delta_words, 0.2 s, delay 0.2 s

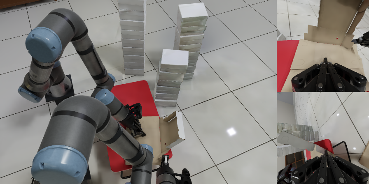R 114 1045 400, 5 62 78, -5 78 -62, 1. L 20 1071 540, 58 79 -20, 1 -26 -97, 0. Camera 1088, 0 80 60, 100 0 0

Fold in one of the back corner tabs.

R left 12 up 10 away 23 tipaway 0 close 1 L left 1 down 2 tipaway 0 close 1
